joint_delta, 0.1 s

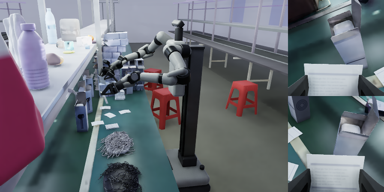R joints -32 54 -39 -108 41 16 -16, 604 -108 253, 62 64 -45, 75 -64 13, 51. L joints -3 67 -7 -129 50 32 19, 580 290 256, 89 -1 -45, -18 -93 -33, 51. Torso joints 640. Base. Camera 521 1664 733, -13 -93 -34, -99 14 0

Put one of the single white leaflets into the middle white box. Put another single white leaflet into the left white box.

R502490500501482489506495 L511468523512507486500495 B500500500
